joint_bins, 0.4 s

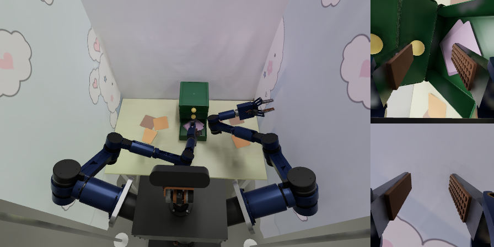R joints 157 -90 38 6 -134 0, 526 -457 342, 12 -95 27, -45 -30 -84, 46. L joints 22 101 -71 -6 80 -32, 503 -47 135, 84 -10 -53, -54 -19 -82, 46. Camera -187 -29 1282, 52 3 -85, 4 -100 -1

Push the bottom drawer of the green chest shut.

128 128 128 128 128 128 152 133 150 139 145 142 79 152
